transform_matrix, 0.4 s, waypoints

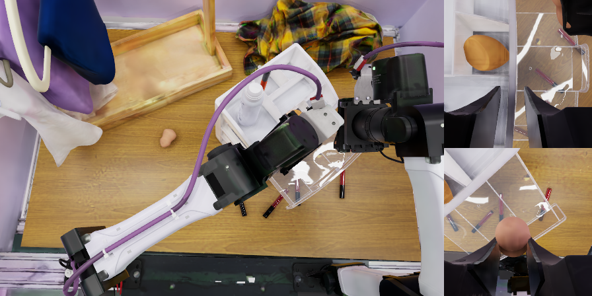R 313 -265 246, 33 2 -94, 6 -100 0, 29. L 309 -154 231, 50 -60 -62, -77 -64 -1, 30. Camera 146 -4 826, 24 0 -97, 2 -100 1
right matrix: 0.940 0.065 0.334 0.313 0.063 -0.998 0.018 -0.265 0.334 0.004 -0.942 0.246; gripper: 0.029
left matrix: 0.391 -0.770 0.505 0.309 -0.480 -0.639 -0.601 -0.154 0.785 -0.007 -0.619 0.231; gripper: 0.030

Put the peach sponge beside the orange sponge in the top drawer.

right matrix: 0.925 -0.116 0.363 0.323 -0.111 -0.993 -0.034 -0.264 0.365 -0.009 -0.931 0.231; gripper: 0.014
left matrix: 0.391 -0.770 0.505 0.309 -0.481 -0.639 -0.601 -0.154 0.784 -0.008 -0.620 0.231
